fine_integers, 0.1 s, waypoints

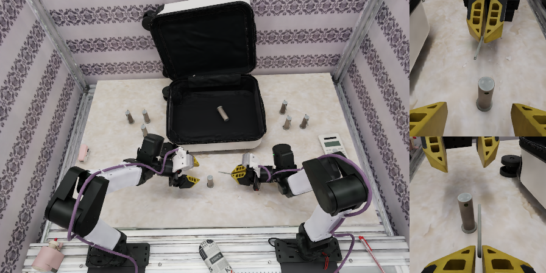R 242 -87 71, 15 95 -28, 99 -17 -3, 3. L 243 45 94, 2 -89 -46, -100 -3 0, 51. Camera -174 -15 977, 54 3 -84, -2 -100 -4
24185,-8700,7063,-15658,-12873,-11389,324,24299,4542,9415,15705,-15356,9653,5086

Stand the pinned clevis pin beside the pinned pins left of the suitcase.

24133,-9040,7296,-15669,-12783,-11818,0,23821,4558,9349,15533,-15282,9449,5152
